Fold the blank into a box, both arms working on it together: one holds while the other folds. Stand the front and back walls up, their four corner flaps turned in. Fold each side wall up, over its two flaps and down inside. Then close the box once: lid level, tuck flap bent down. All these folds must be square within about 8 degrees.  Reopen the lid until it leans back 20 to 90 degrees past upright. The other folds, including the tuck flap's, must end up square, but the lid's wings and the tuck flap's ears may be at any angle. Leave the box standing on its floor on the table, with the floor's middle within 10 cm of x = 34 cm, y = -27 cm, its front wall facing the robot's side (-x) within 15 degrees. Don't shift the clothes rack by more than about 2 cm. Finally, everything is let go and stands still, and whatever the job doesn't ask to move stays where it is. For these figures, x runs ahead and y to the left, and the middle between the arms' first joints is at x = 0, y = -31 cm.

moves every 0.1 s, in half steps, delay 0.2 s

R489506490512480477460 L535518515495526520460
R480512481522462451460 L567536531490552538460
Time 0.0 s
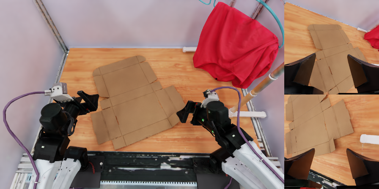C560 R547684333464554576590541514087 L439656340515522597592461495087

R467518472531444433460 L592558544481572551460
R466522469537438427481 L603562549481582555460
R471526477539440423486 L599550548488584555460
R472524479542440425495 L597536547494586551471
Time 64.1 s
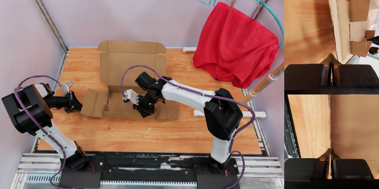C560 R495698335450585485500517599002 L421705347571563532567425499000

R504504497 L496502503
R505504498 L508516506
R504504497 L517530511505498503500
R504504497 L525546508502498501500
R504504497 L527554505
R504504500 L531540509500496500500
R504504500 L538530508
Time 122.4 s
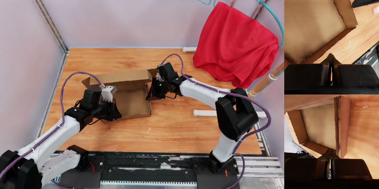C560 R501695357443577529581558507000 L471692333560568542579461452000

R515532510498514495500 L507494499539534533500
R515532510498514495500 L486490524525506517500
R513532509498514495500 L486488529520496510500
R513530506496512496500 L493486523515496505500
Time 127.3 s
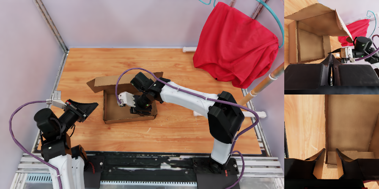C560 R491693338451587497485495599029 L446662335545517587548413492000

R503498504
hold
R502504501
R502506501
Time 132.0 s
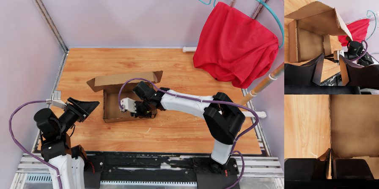C560 R491704336448585500489494599002 L446662335546517587549413492041

R520482479492524494499 L525446535482472469509
R524482474489526495499 L521436542480464463500
R528484476491524496499 L506438550478454460500
R527486478494522495499 L499438555478448460500
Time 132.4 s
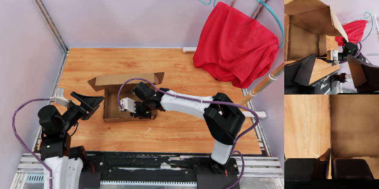C560 R491704335448586500493496600002 L451658335547518586543410496085

R522490484496516496499 L498440553480448461500
R518494487496512496499 L495446549482452464500
R517498488497510496499 L490456542484456470500
R517500488496508496499 L486466536487462473500
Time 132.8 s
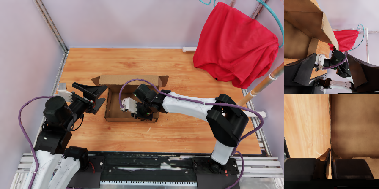C560 R493704333449586503502498600002 L458647341539522589525404513086

R517500488496506496499 L487472527490468479500
R518502487496504494499 L490476520493474483500
R518502487496504494499 L495478515496480487500
R518504487496504494499 L495478513497482487500
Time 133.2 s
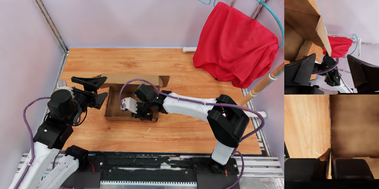C560 R493704333448586504504497600002 L458642345530525592512403522086

R518504487495504493499 L496480512497484487500
R518506487495504493499 L496480512496484489500
R518506487495504493499 L496482509498486490500
R518506487495504493499 L494488508499488493500
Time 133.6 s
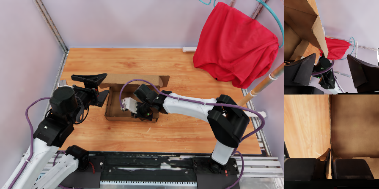C560 R493704333448585505504497600002 L459640347527526593506404526086

R518506487495504493499 L491494504500490496500
R518506487495504493499 L492496503502492496500
R518506487495504493499 L493494501502492496500
R518506487495502493499 L493494501504494497500
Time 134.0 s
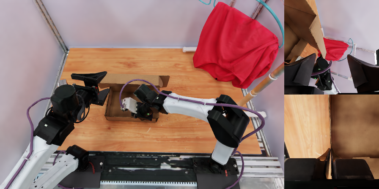C560 R493704333448585505505497600002 L460639348525527593503404527086

R518506487495502493499 L495494502503494499500
R515504488495502493499 L495494502
R515504488495500493499 L497494501
R514504489496500494499 L498496499
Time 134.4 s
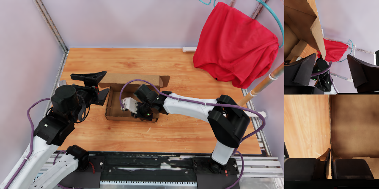C560 R493704333448585506505497600002 L459639348524527593502404527086

R512504490496500494499 L500496500
R511504492496498496499 L501496498
R508504493
R507504495
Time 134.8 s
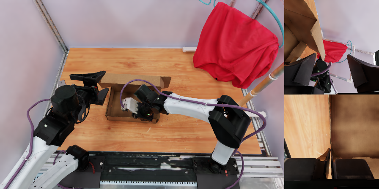C560 R494704332449586505507498600002 L458638348522526594502404527086

R506504496
R504504497
R504504497
R504504497
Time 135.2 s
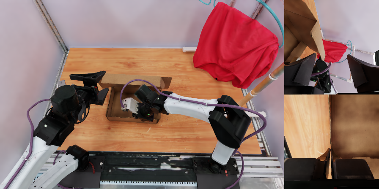C560 R494704332450586505507499600002 L459638348522526594502404527086

R504504497
R504504497
R504504497
R504502497
R502502496
R502502496
R502502496
R501502498
R502504496 L504510511508500497500
R502502496 L508520520517500497500
R502502496 L511538528521500497500
L513556531521500499500
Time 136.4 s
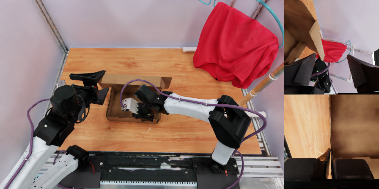C560 R494704332450586504506499600002 L459638348523524595500403524086

L509538540518500500500
R501502498 L507516548513498500500
L507502548508498502500
L505504543
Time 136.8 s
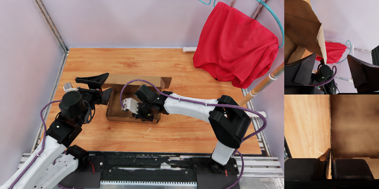C560 R494704332450586504506499600002 L460645351523517596500402518086

R501502498 L504498527
R502504496 L503488517502500501500
R502502496 L500478531489494504500
R502502496 L499470551478488504500
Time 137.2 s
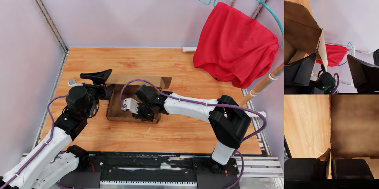C560 R494704332450586504506499600002 L462648359522518596501402518086

R501502498 L497474572464478509500
L494500584451468513500
R501502498 L487524583444458519500
R501502498 L483534579441452524500
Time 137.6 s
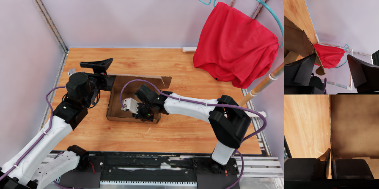C560 R494704332450586504506499600002 L464638367518522596500403522086

L482532567446450527500
R501502498 L478536561449450530500
R501502498 L472544537459458529500
R502502496 L469546518465466525500
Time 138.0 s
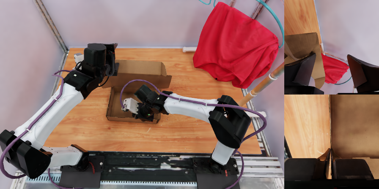C560 R494704332450586504506499600002 L467636383499543590501410543086

R500502496 L462544495475476519500
R500502496 L466530487482482513500
L471524486487488512500
L477520488491490509500
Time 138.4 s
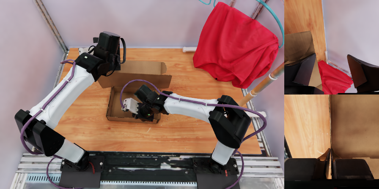C560 R494704332450586504506499600002 L466639388485554583502416555086

L479518492491492509500
L481516493494492508500
L485514495494494508500
L490512497496496504500
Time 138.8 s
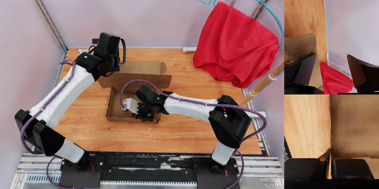C560 R494704332450586504506499600002 L465640387482555582502417556086

L494508499
L500504500
hold
hold
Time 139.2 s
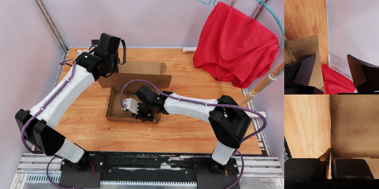C560 R494704332450586504506499600002 L463642386479557580503419558086

hold
L499482484505500498500
L500464469512500495500
L497468443522500487500
L491472424532500480500
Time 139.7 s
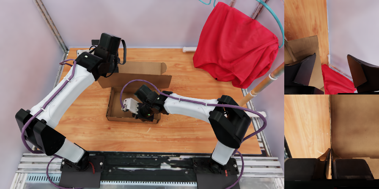C560 R494704332450586504506499600002 L464642386478557580503419558086

L484480425533500479500
L488482449537500476500
L496488473537500476500
L500506482530500480500
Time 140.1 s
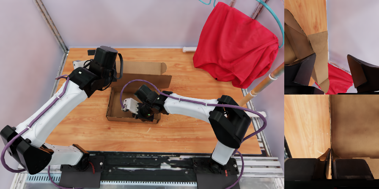C560 R494704332450586504506499600002 L462641374482550585500414551086

L505504487527502482500
L505492489524502483500
L503490495524502483500
L501494498522502484500
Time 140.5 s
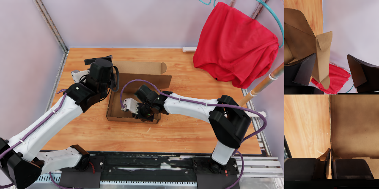C560 R495704332450586504506499600002 L461644371484543589495410543086

L502500501521502486500
L502504501518502487500
L504498500517502488500
L504492500513502491500
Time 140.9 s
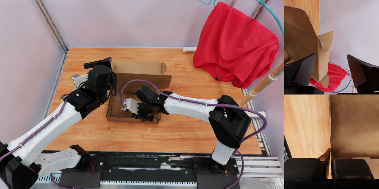C560 R495704332450586504506499600002 L461645370486537592490407536086

L504486500511504492500
L503486499510504494500
L502490496507504495500
L504494496507504495500
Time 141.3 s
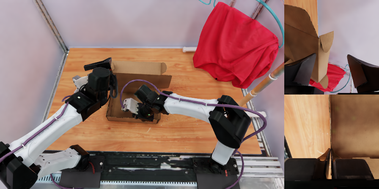C560 R495704332450586504506499600002 L461646370487534593488406532086

L504496497504504496500
L505498498
L506500501
L504504500
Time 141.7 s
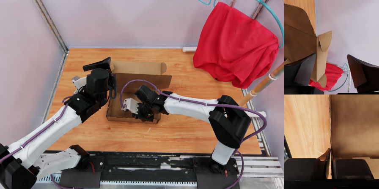C560 R495704332450586504506499600002 L461644370488531594486405529086

L503504499
L501504498
hold
hold
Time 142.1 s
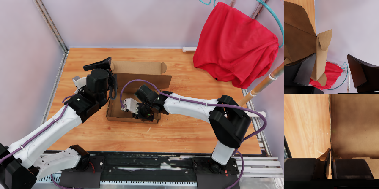C560 R495704332450586504506499600002 L462644370489531595485405529086

hold
L493498505
L486494511
L485490521
L487486529
L499482533
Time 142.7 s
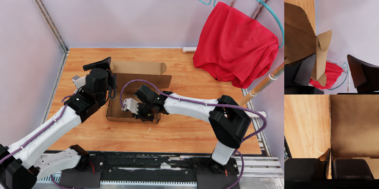C560 R495704332450586504506499600002 L461644370489531594486406529086

L507478535
L504466524
L496454516503502499500
L483444507
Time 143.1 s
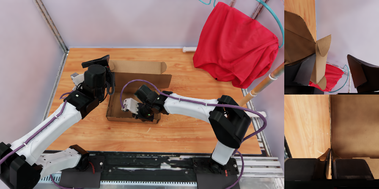C560 R495704332450586504506499600002 L459645373489533594487406531086

L471442503
L454454502
L443462498502504501500
L436474502
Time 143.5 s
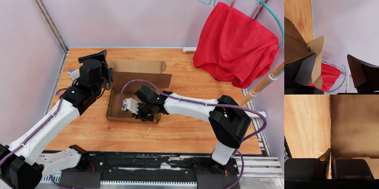C560 R495704332450586504506499600002 L457640375489532594486406530086

L438482503
L450500506500506500500
L460516509498506499500
L482528504494510499500
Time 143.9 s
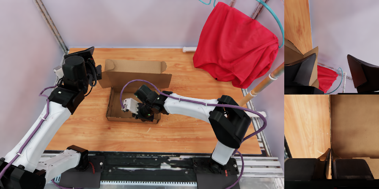C560 R495704332450586504506499600002 L444635376487530594485405528086

L495528502493514496500
L488512487479524478500
L471504474463530461500
L463512461447534449500
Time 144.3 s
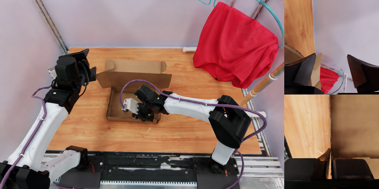C560 R495704332450586504506499600002 L438639376489534593485407532086

L480516456441540439500
L514552454433548433460
L532580449429552428460
L546584449427552427469
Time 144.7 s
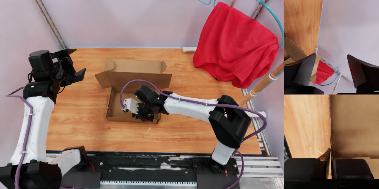C560 R495704332450586504506499600002 L427639373504552585471419551081

L549572451431550427500
L549558460435546429500
L547552465439542429500
L539528471457530447500
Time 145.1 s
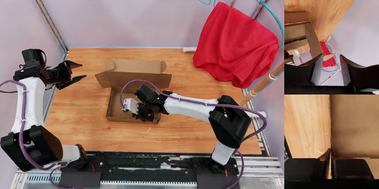C560 R495704332450586504506499600002 L428654369538572558464453581046

L530504475474520462500
L524478479489510477500
L516468486498504486500
L511474492497502487500
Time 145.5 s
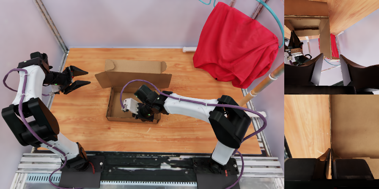C560 R495704332450586504506499600002 L432663367560572536469480593046

L510480494496500489500
L506482496497500492500
L505488498496500494500
L503496499
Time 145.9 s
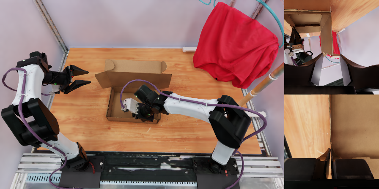C560 R495704332450586504506499600002 L433660365563569535470481593046

hold
L499506502
L496506503
L496506503
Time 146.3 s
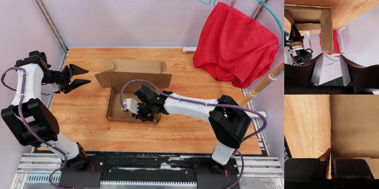C560 R495704332450586504506499600002 L434658365565568534469482593045

L498504504
hold
hold
hold
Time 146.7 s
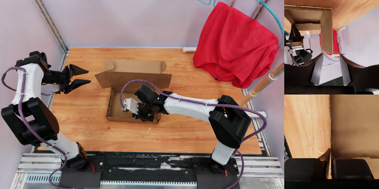C560 R495704332450586504506499600002 L434659365565568534469483594045

L505474489521486522540
L511448479542474541540
L531426473560464559531
L545404478572460570500
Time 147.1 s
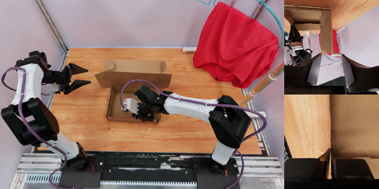C560 R495704332450586504506499600002 L433659365563569537467480592069

L555414510575456569500
L549436540573448564500
L547458566572442561500
L544458582578436559500
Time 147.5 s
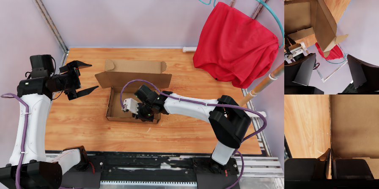C560 R495704332450586504506499600002 L447644356538565565473440575086

L544456587583436557500
L545454588587436555500
L525460593570444540500
L499466596553452524500
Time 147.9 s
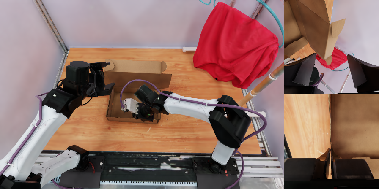C560 R495704332450586504506499600002 L462643360519555582486419557086

L468466582538460510500
L457468563530468504500
L466472537522478500500
L473482522518484500500
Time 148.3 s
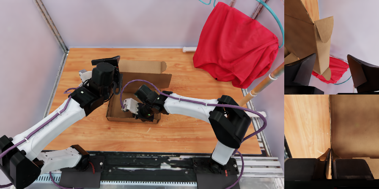C560 R495704332450586504505499600002 L469644373497536593494407536086

L478488513513488502500
L478492509513488502500
L479496507510488503500
L481498506510490503500
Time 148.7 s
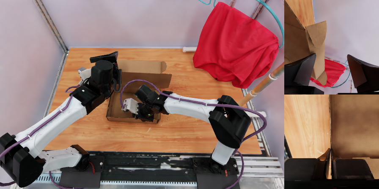C560 R495704332450586504505499600002 L468642376494532595492405531086

L479496505507490504500
L479496505507488504500
L482496504507490504500
L487494503506492501500
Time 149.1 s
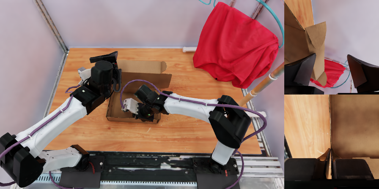C560 R495704332450586504505499600002 L467642376494531595492405530086

L493496501504496500500
L496494500
L501494498
hold
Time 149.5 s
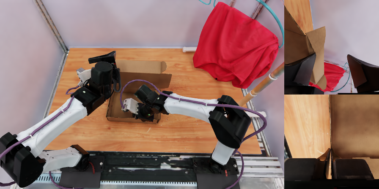C560 R495704332450586504505499600002 L465642377489528595492404527086

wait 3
L487500498
L476500499
L464502500
L464506500
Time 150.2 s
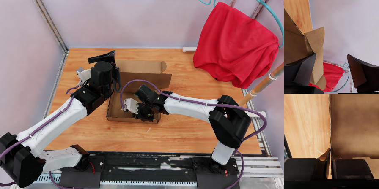C560 R495704332450586504505499600002 L464641377488527596491404526086

L478504500497506501500
L487502498497508501500
L496492498497510501500
L496486498496510500500
